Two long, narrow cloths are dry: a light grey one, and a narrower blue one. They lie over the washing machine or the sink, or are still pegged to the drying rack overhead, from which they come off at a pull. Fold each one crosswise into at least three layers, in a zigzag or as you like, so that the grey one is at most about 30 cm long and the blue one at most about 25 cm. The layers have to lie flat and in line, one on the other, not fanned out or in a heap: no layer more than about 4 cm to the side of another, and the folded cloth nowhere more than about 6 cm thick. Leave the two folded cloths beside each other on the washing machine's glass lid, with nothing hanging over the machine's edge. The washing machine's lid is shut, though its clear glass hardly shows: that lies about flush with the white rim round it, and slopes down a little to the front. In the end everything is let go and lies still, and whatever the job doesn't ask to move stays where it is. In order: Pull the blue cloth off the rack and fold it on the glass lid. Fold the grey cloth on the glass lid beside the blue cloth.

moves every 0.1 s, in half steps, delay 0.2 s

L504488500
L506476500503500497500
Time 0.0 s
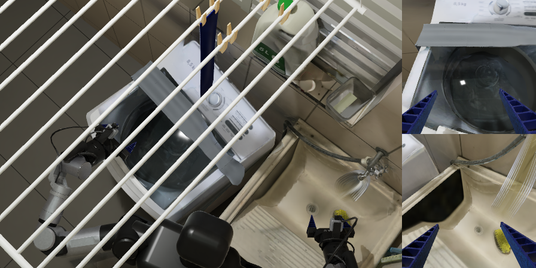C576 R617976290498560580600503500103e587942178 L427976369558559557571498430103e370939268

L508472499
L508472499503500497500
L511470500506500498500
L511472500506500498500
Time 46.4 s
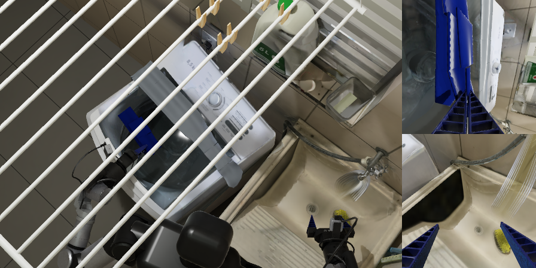C576 R617976290498560580600503500103e587942178 L445990361558538572525408529005e386972249

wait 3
L502500499500502500514
L500500500500502500514
L498502501500500500510
hold
hold
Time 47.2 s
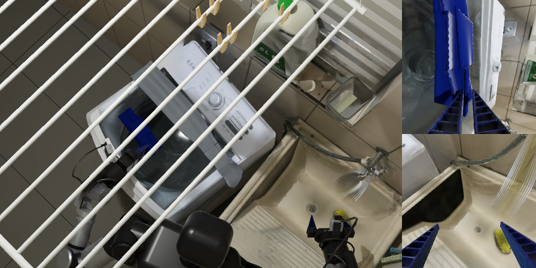C576 R617976290498560580600503500103e587942178 L446991361558538572526408529017e386972249

hold
hold
hold
hold
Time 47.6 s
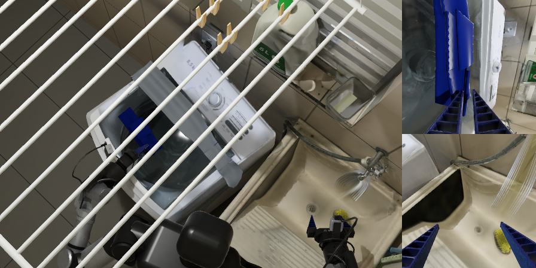C576 R617976290498560580600503500103e587942178 L446991361558538572525408529017e386972249

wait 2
L492494492500502500500
L487490484
L481490480498504501500
L485490480
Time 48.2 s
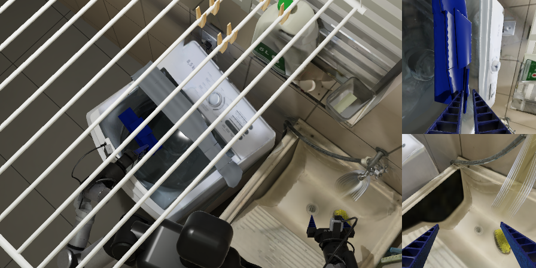C576 R617976290498560580600503500103e587942178 L445989359559538571525407528017e386971248

L486484493499502503500
L492478497497500503500
L497472499
L497472499498500505500
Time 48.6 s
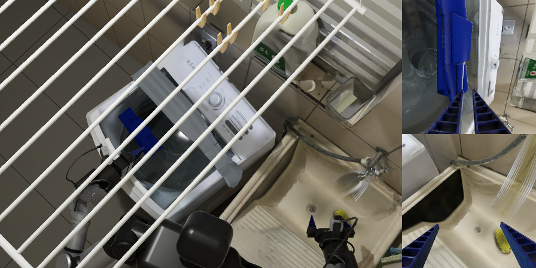C576 R617976290498560580600503500103e587942178 L442986357560539570526408529017e384968246

L496472500
L497474499498502505500
L500474500
L505472502498500505500
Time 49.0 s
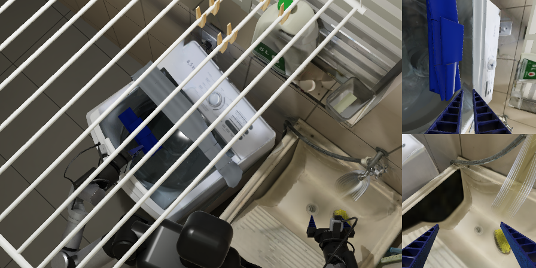C576 R617976290498560580600503500103e587942178 L441980357559542569528409531017e381964249

L508474503496500506500
L508474503498502505500
L506474504498500505500
L509472505498500505500
